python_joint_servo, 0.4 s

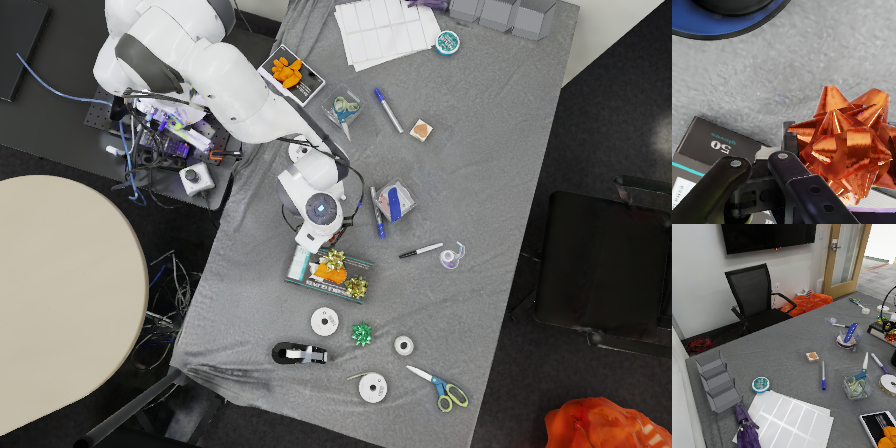R joints -10 29 -14 -120 14 149 30, 534 -246 80, 2 0 -100, 91 42 2, 52. Camera 601 -371 1312, -4 12 -99, 96 30 0
arm.servo_j([-0.175, 0.499, -0.252, -2.096, 0.239, 2.601, 0.518])
arm.gripper.move(0.052)

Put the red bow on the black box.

arm.servo_j([-0.253, 0.382, -0.269, -2.086, 0.150, 2.457, 0.161])
arm.gripper.move(0.011)
